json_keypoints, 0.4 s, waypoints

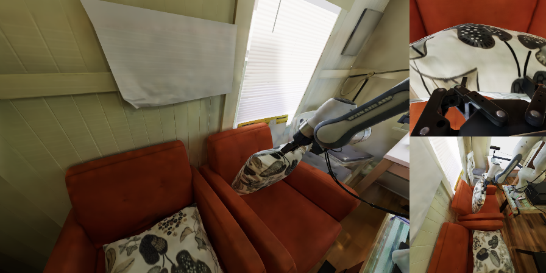R 513 -28 106, 31 0 -95, 4 100 1, 88. Camera 256 663 548, 73 -45 -52, -50 -86 3
{"arm": {"points": [475.8, -27.6, 220.4, 511.4, -81.4, 105.9, 515.5, 26.0, 107.1]}}

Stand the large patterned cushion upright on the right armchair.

{"arm": {"points": [506.4, -31.8, 224.3, 541.6, -87.8, 110.5, 545.6, 20.2, 109.9]}}
